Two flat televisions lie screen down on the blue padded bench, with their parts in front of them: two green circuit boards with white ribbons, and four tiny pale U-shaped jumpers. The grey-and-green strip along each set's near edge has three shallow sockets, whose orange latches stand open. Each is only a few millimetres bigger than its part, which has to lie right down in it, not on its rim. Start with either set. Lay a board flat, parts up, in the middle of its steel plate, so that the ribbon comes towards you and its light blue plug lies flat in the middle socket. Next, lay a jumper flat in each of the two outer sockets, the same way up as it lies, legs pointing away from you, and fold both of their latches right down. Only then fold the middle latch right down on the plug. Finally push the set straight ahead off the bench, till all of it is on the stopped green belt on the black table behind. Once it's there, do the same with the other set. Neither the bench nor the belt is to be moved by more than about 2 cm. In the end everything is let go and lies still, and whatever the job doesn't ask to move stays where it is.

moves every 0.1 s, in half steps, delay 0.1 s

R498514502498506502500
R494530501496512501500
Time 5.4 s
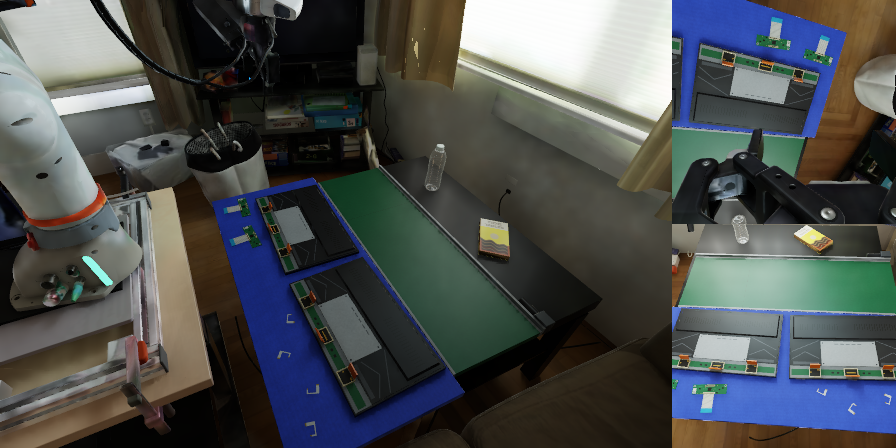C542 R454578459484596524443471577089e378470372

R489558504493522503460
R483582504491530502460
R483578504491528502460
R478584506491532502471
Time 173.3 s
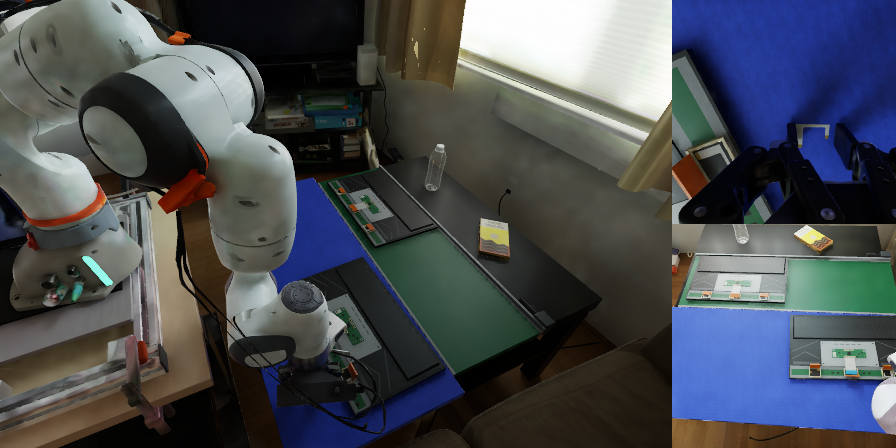C542 R485711341500600500400500494038e457543345

R503504503500500500491
R505504503500500500495
R505504505500500500468
R503500505500500500472
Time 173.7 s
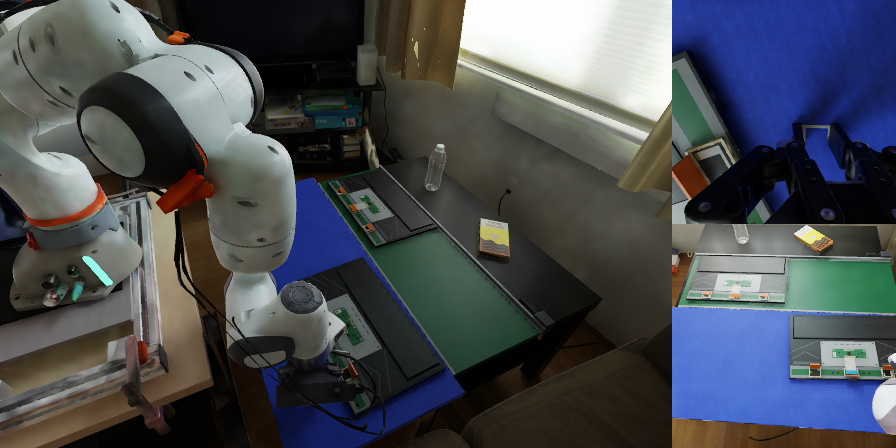C542 R485711341500600500400500494029e457543345

R503496505500500500473
R503496505500500500473
R501496504500500500473
R501496504
R501496506
R501496506
R501496506
R499496506
R499496506
R499496504
R499496504
R500496502
R498496502
R498496502
R498496502
R498496502
R498496502
R498496502
R498496500
R498496500
R500496500
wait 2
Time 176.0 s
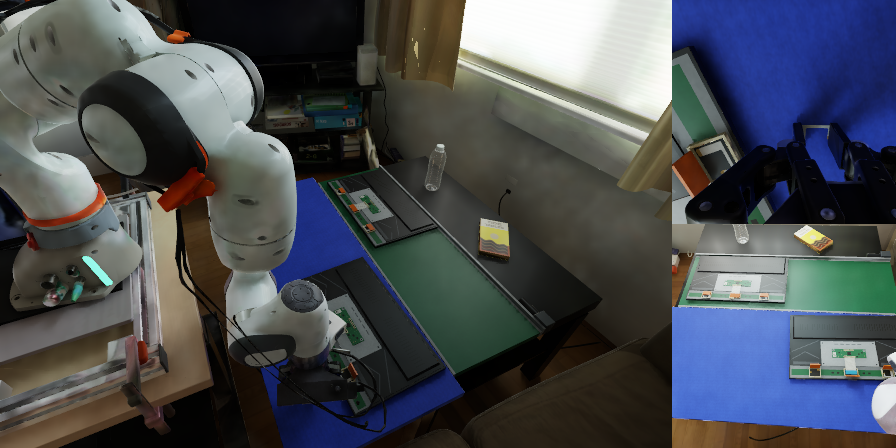C542 R485710341500600500400500493028e457542345

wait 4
R498486500
R498470500
R498446502500508500490
R500426502500516502490
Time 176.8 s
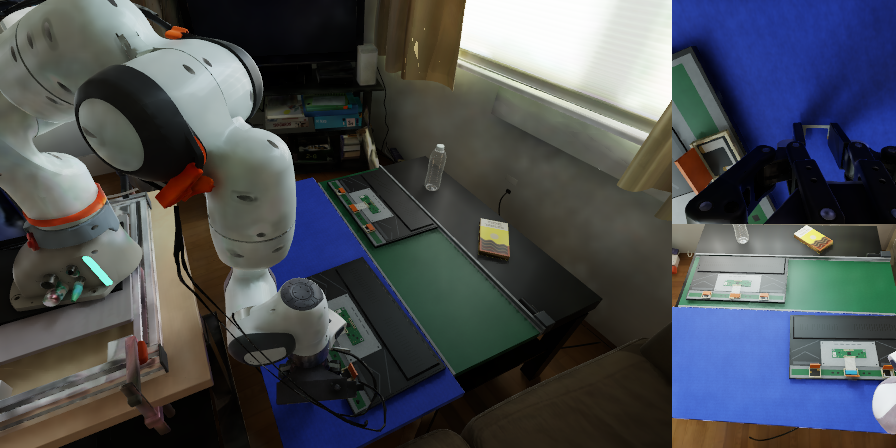C542 R485708341500600500400500494028e457540345

R494418527500530502490
R489416551502542502490
R479438577501548504490
R476458593499548504490
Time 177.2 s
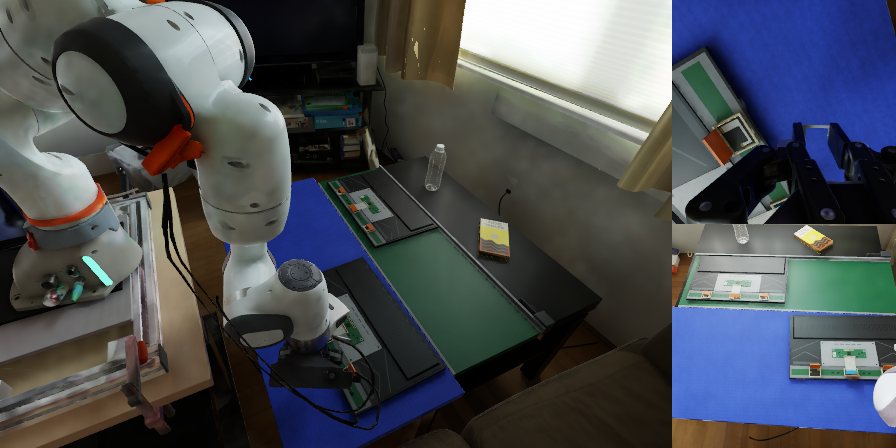C542 R486698345501600501400501509028e456531348

R482478576497538503490
R485490577498538502490
R490494574498542500490
R494496556498536498490
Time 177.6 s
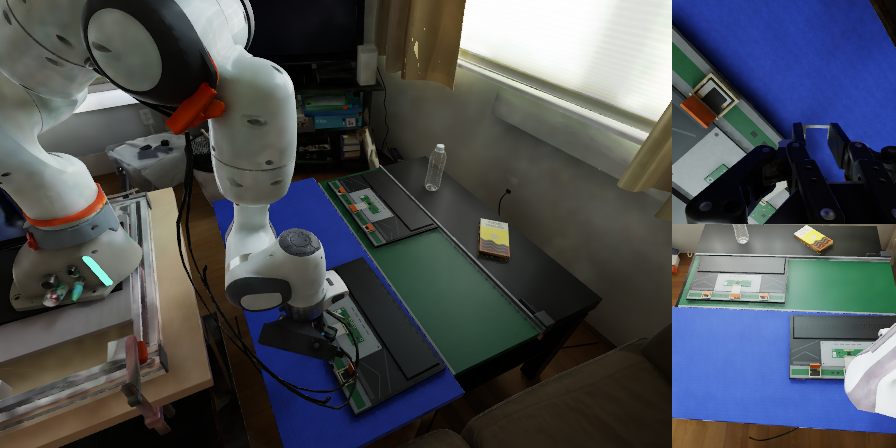C542 R482695359499600501405498530028e457526359

R494496564498538498490
R495496571498540498490
R497496561499536496490
R497496569499538496490
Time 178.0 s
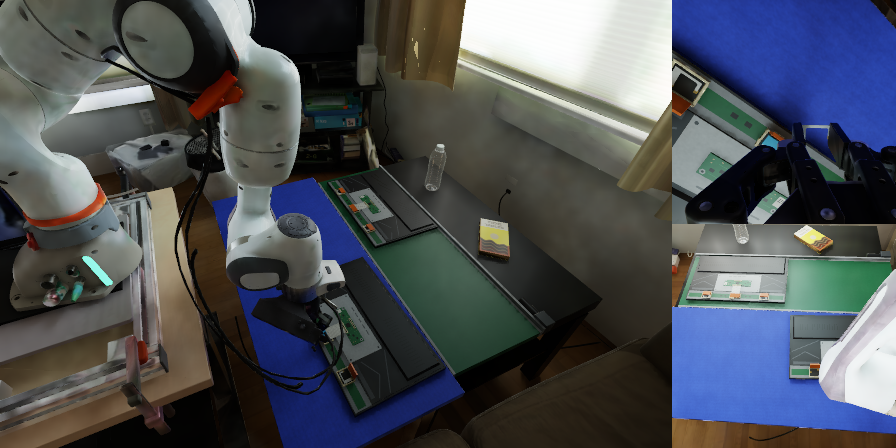C542 R480695370498600501412498548028e458526368

R498496573498542498490
R500498555498532498490
R501498560498532498490
R501498562498536498490
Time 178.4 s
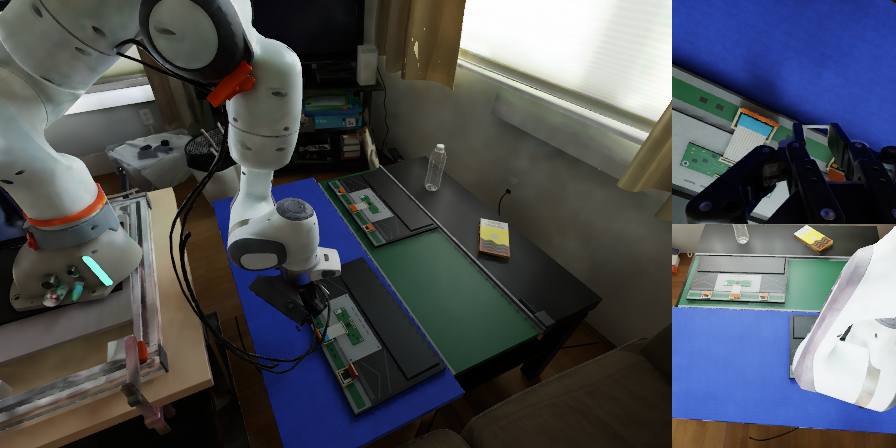C542 R479695381498600501423498563028e458526377

R500498567498538498490
R499500571499538496490
R500506567499536496490
R501510560499534496490
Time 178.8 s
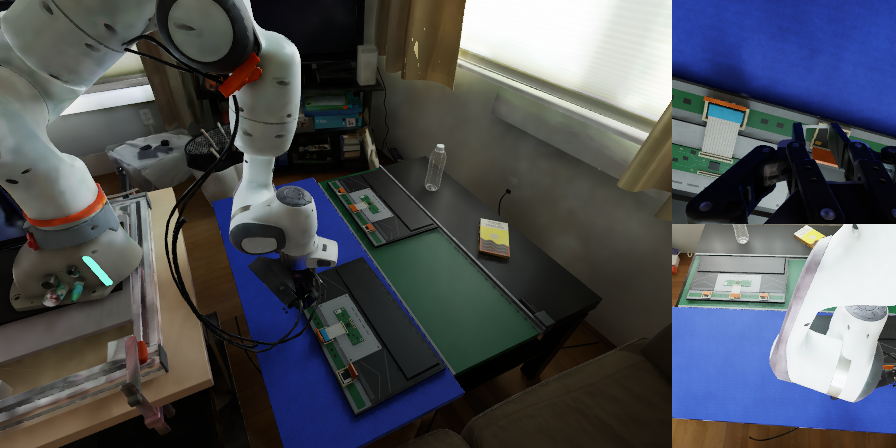C542 R477695392498600501436498576028e457526385

R502522546498532498490
R506532536498528498490
R512532521498520498490
R514542511499518496490
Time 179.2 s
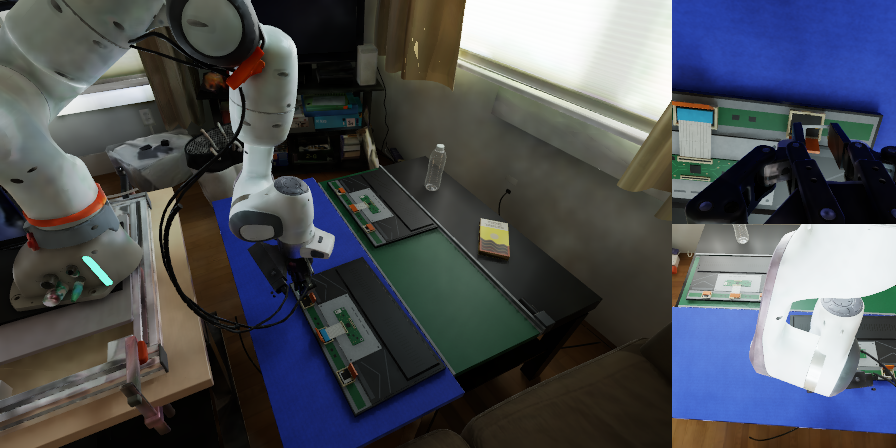C542 R475695399498600500447499585028e456526392

R515546505499516496490
R516544501499514496490
R518544502501510496490
R518542504501508496490
